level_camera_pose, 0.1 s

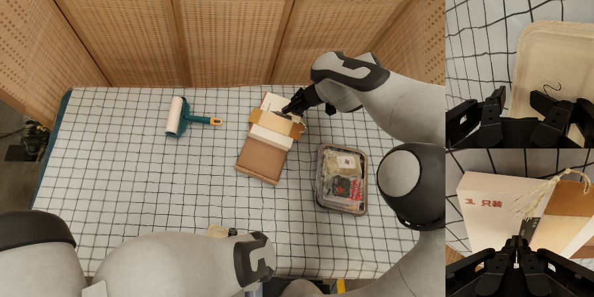R 255 806 477, -56 83 3, -23 -12 -96, 1. L 39 848 15, 10 85 51, -13 52 -84, 36. Camera 871, 1 93 36, 100 -1 0
R564702369444583503477488404001 L510712254510585551487552416036

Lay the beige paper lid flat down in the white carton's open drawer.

R564701369445583502477487403000 L507712250509586551486552416035
